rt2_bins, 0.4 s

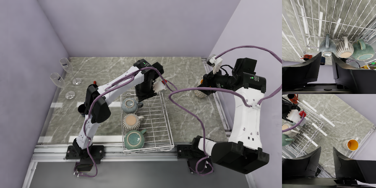R 269 -300 293, 61 52 -60, 64 -77 -1, 42. L 265 3 170, 2 -4 -100, -97 -25 -1, 38. Camera -119 10 854, 51 -2 -86, -1 -100 1

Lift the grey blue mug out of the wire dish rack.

0 128 128 128 128 128 128 131 128 128 128 128 128 129 146
